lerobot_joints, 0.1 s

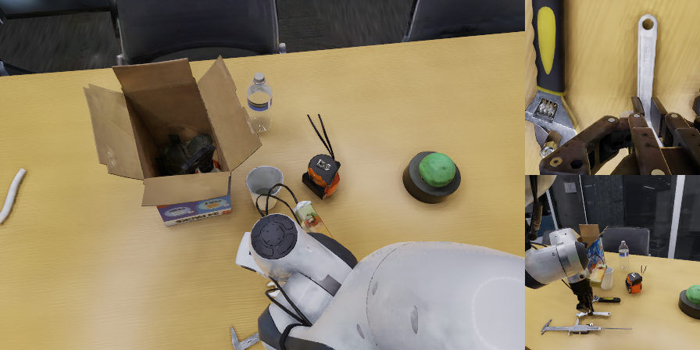R joints 13 20 6 -141 -32 157 -65, 432 151 22, 3 -16 -99, -92 -40 3, 15. Camera 259 229 866, 46 -3 -89, -7 -100 0
{"j1.pos": 13.4, "j2.pos": 20.1, "j3.pos": 5.6, "j4.pos": -141.2, "j5.pos": -31.6, "j6.pos": 157.2, "j7.pos": -65.4, "grip.pos": 17}

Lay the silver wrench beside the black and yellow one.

{"j1.pos": 15.4, "j2.pos": 22.7, "j3.pos": 3.6, "j4.pos": -138.9, "j5.pos": -34.4, "j6.pos": 158.7, "j7.pos": -61.9, "grip.pos": 0}
